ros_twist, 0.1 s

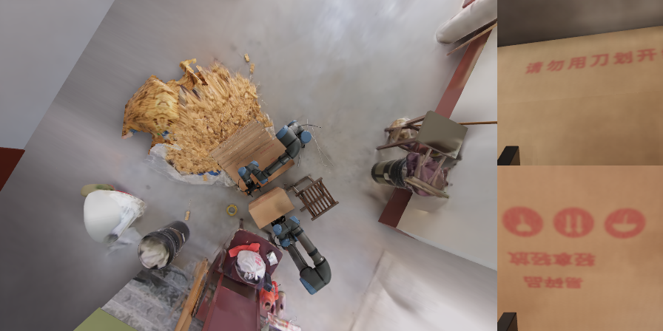R 444 121 247, -50 69 -51, 80 60 2, 87. L 223 330 168, 12 -46 -88, 91 41 -9, 88. Camera 536 -86 1701, 0 -4 -100, -100 -8 0

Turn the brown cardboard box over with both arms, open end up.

right_twist: {linear: {x: -0.134, y: 0.047, z: -0.133}, angular: {x: 0.04, y: -0.01, z: -0.06}}
right_gripper: {position: 0.088}
left_twist: {linear: {x: 0.000, y: 0.000, z: 0.000}, angular: {x: 0.00, y: 0.00, z: 0.00}}
left_gripper: {position: 0.088}
